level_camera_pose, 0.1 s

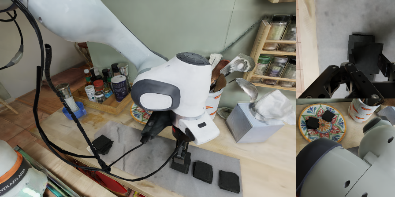R 81 456 288, -1 100 -1, 38 1 93, 44. Camera 524, -4 58 81, 100 7 0
R520614322499600499538501593044

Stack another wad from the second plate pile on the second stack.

R520622322500600500536500593034
